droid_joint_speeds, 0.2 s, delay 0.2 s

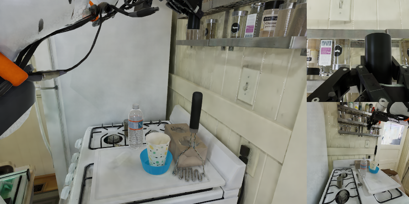R joints 104 -72 -53 -110 -105 100 51, 670 -39 597, 84 -16 -52, 18 98 -1, 38. Camera 266 -540 513, 44 84 -32, 89 -45 3

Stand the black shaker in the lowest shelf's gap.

[-0.05, -0.01, -0.15, -0.15, -0.51, 0.28, 0.27, 1.00]
